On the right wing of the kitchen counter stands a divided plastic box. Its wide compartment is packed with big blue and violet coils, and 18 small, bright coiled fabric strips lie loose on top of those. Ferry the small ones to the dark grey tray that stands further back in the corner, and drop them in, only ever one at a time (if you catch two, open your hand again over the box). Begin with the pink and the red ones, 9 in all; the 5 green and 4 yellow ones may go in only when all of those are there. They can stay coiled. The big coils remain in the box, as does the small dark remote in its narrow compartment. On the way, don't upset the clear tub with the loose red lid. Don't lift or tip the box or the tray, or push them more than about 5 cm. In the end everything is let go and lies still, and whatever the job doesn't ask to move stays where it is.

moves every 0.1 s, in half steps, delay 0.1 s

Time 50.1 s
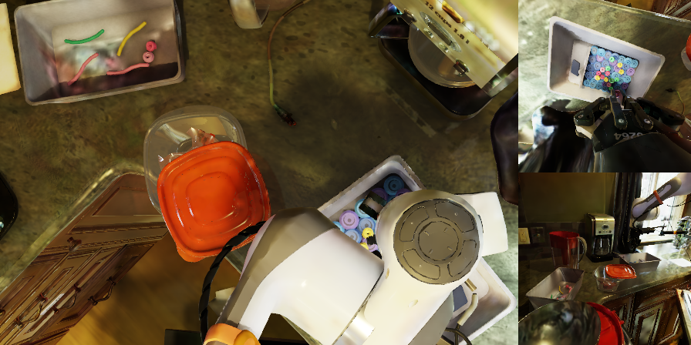C581 R515719245499600499419500558016e451605155

R503502503
R503500503
R503500503
R503500503
R503500503
R503500503
R483490518
R464480531
R442478547
R426478556
R420482556
R419488554
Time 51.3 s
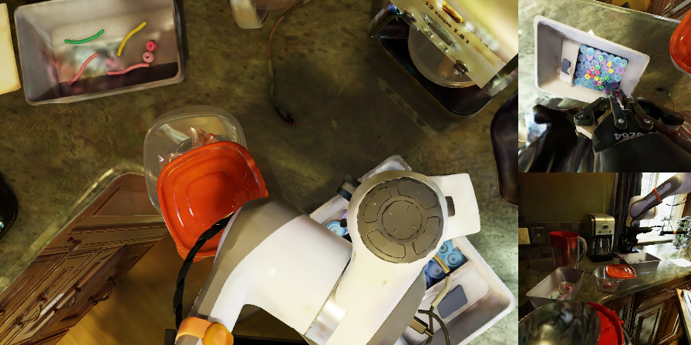C581 R506717252500600501418499558016e450605155

R421492554
R423494553
R423496555
R424498557
R425502559
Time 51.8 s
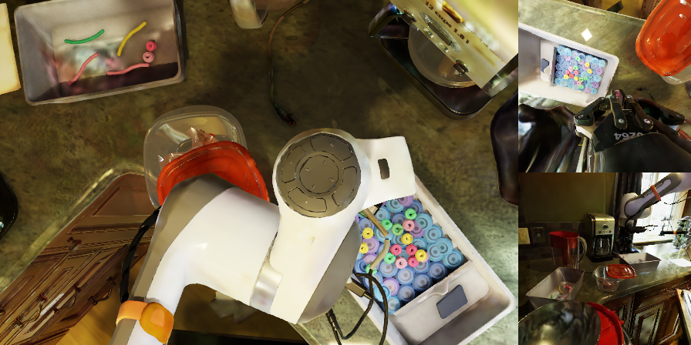C581 R490716262500600502418499557016e448605157

R425506561
R424506563494502502490
R422506564494502502490
R422506564494502502490
R420506565494504502490
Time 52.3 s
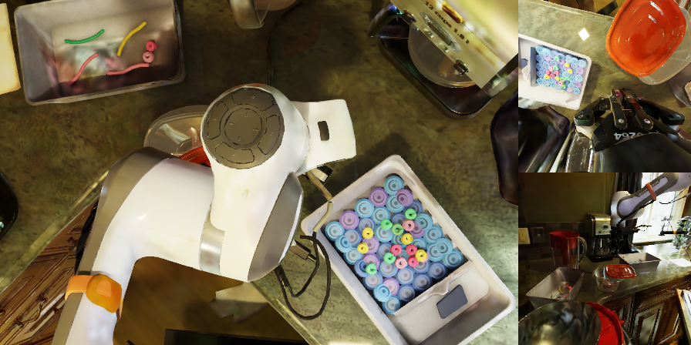C581 R475715272501600502418500557016e445606162

R420508565494504502490
R418508565495502504490
R419508567495502504490
R419508567495502504490
R417508568495502504490
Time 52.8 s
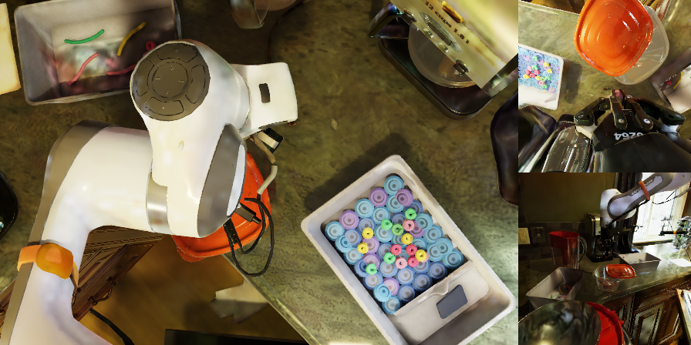C581 R460715282502600503418500557016e443608168

R417508566493502504490
R415510566493502504490
R415510568493504504490
R413510569493504504490
R413512569493504504490
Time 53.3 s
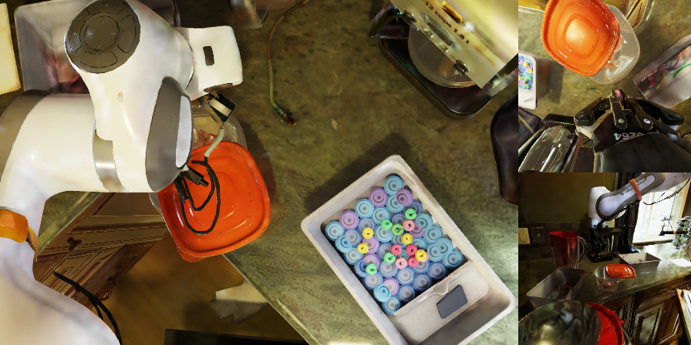C581 R446715293502600502418500557016e439612176

R413512569495502504490
R413512569495502504490
R415512568495502504490
R415522568493502504490
R417532568493502504490
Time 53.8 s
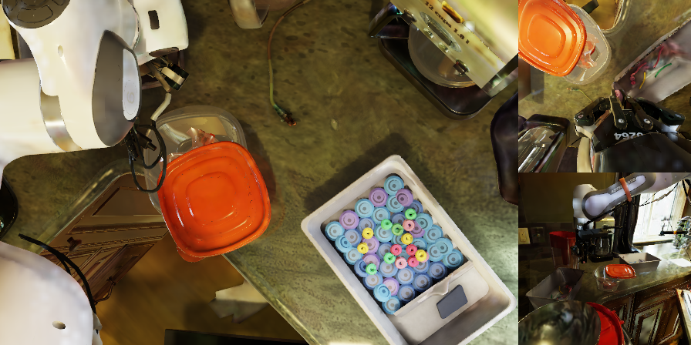C581 R430715303502600503418500557016e435617185

R419540567493502504490
R429560559493502504490
R441574549493502504490
R453578541495502504490
R463570534495502504490
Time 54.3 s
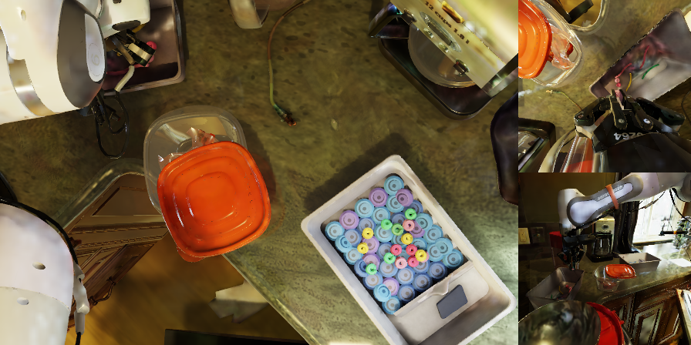C581 R418722312502600501418501557016e431625195

R472560528497502505490
R479552526499502504490
R484546522500502506490
R485540520500502506490
R487536517500502506490
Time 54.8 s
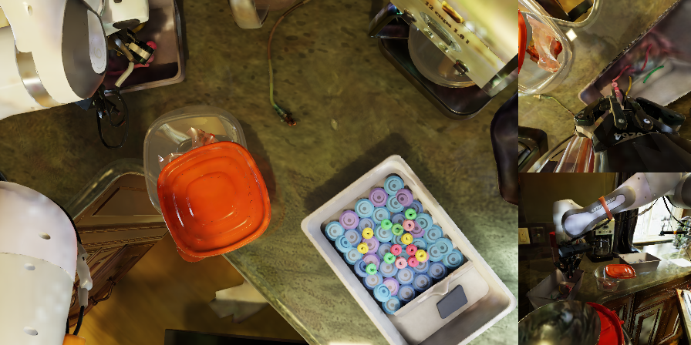C581 R415731314503600500418502557016e429631199

R485534518500502506490
R487528517500502506490
R486528515500502506520
R486530515500502506520
R486530515502502506520
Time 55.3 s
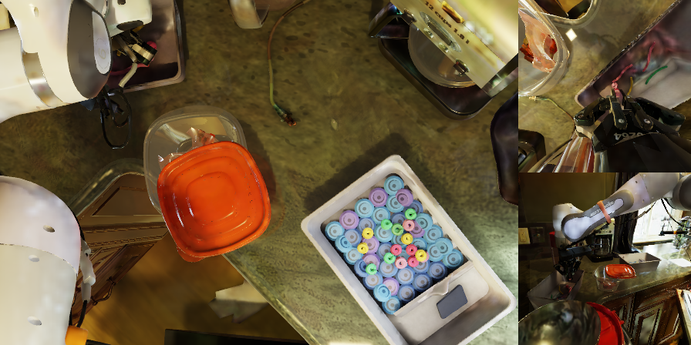C581 R415734314503600499418503557020e429632201

R486526515502502506511
R485522513500504506500
R487518511500504506500
R487516511500502506500
R487516511500502506500
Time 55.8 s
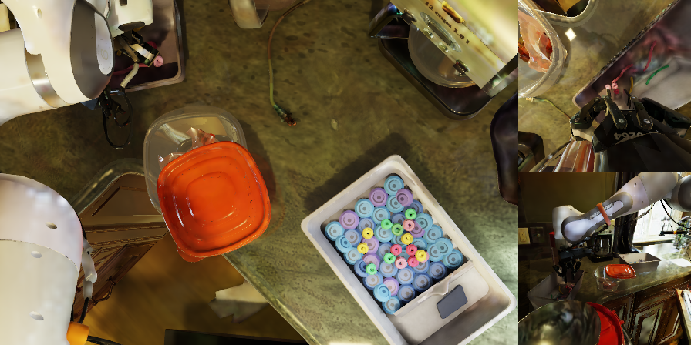C581 R415736315503600500418502557035e429633201

R487516511500502506500
R489514510500502506500
R492510509
R496506508
R499502504
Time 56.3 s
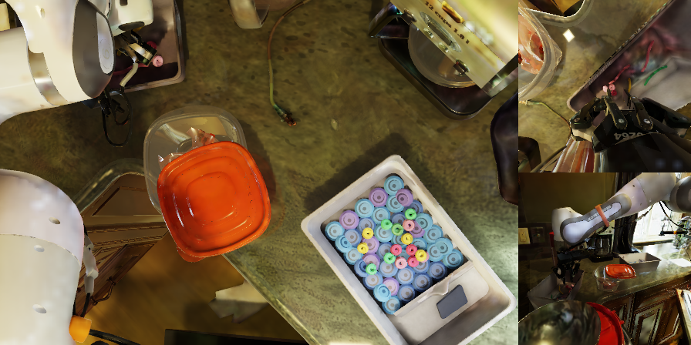C581 R413738316501600500419501558035e429634202

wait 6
R501498497
R501498497
R501498497
R506464494500500500494
R509432491500500500494
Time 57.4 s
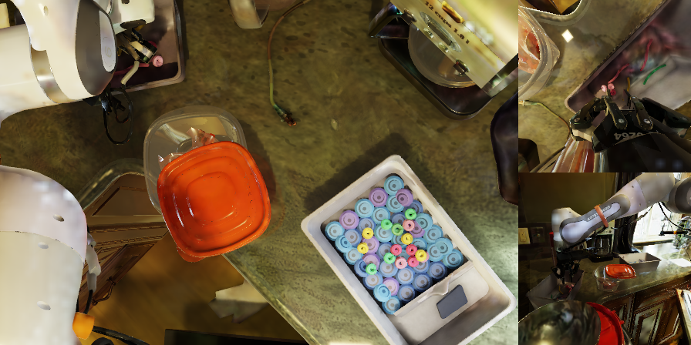C581 R413738317500600500419500558035e429635203

R519404481499490498500
R530386469497480499500
R551394451496466499500
R568412437495454497500
R580444423495450497500
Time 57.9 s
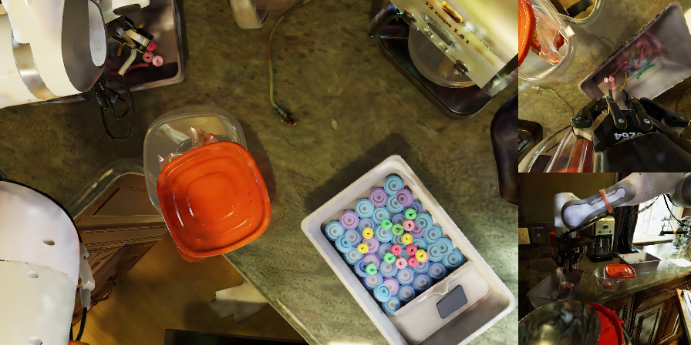C581 R417722316499600502413498550029e431629198

R584468411495448497500
R566486419494458496500
R566492419497458497500
R566496421499456496500
R558498432501462496500
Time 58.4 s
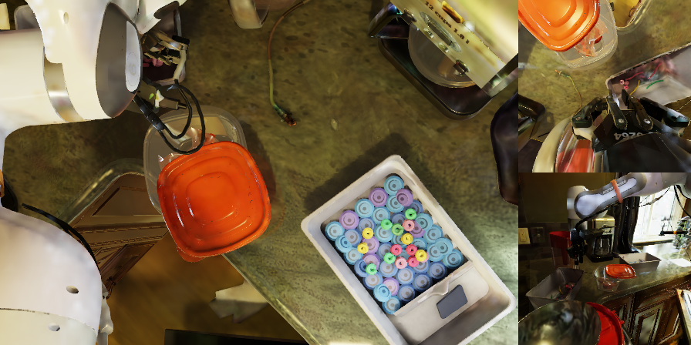C581 R430716307498600499403499524029e437621190

R563498430503460495500
R568498427503456497500
R558498434503462497500
R566496432503460497500
R569496429503456497500
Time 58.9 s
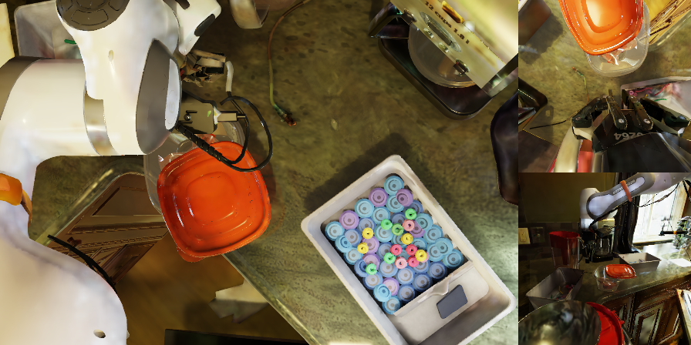C581 R441717298498600499400498501029e440616183

R557496437503462497500
R562496433503460497500
R566496432503456497500
R556496439503462497500
R563496435503460497500
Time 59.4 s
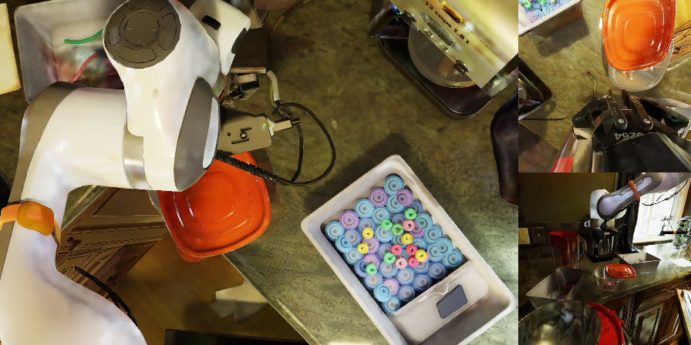C581 R453717289498600499403498476029e443612176

R566496432503456497500
R558496441503462497500
R563496437503462497500
R568496433503458497500
R556498441503464497500
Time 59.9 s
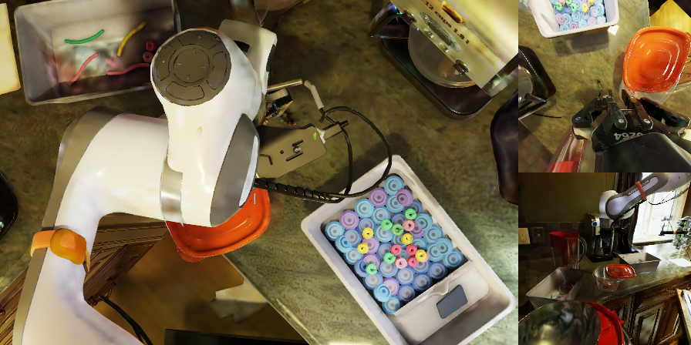C581 R464716280498600498411498454029e445609170

R563498437505460496500
R566496434505456496500
R556496441503462497500
R561496437503460497500
R565496436503456497500
